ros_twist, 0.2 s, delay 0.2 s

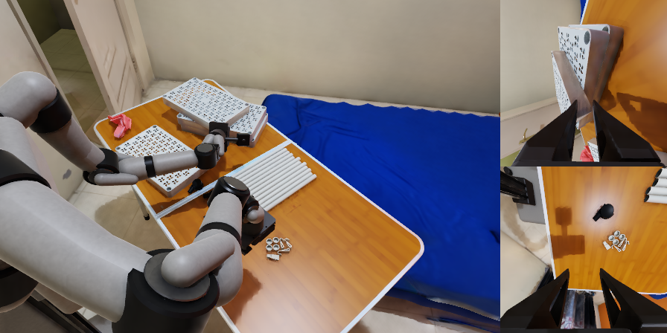R 365 -184 159, 0 0 -100, 99 16 0, 50. L 572 283 92, 60 63 -49, -33 -36 -87, 24. Camera 134 -507 860, 40 56 -73, 82 -58 0

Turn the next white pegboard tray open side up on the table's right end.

right_twist: {linear: {x: 0.000, y: 0.000, z: 0.000}, angular: {x: 0.00, y: 0.00, z: 0.00}}
right_gripper: {position: 0.051}
left_twist: {linear: {x: -0.013, y: -0.003, z: -0.004}, angular: {x: 0.08, y: -0.10, z: 0.13}}
left_gripper: {position: 0.046}
